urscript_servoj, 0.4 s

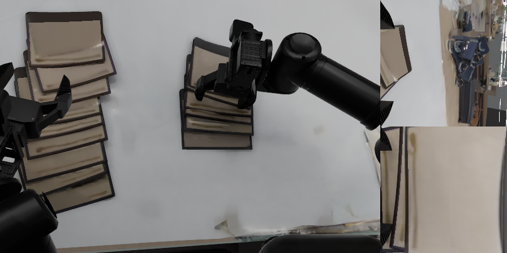R joints 99 -155 -89 -75 -172 28 -81, 465 -58 25, -10 3 -99, -20 -98 -1, 94. L joints 0 9 29 -147 -2 70 -46, 472 338 196, 93 -24 -29, -24 -97 3, 94. Camera 151 198 863, 28 -20 -94, -6 -98 19
servoj([1.7317, -2.7109, -1.5564, -1.3134, -3.0015, 0.4912, -1.4111]) # right
rq_move(0) # right
servoj([-0.0050, 0.1647, 0.5007, -2.5619, -0.0391, 1.2276, -0.7949]) # left
rq_move(0) # left

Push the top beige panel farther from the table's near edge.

servoj([1.7367, -2.7015, -1.5548, -1.3373, -3.0045, 0.4856, -1.4144]) # right
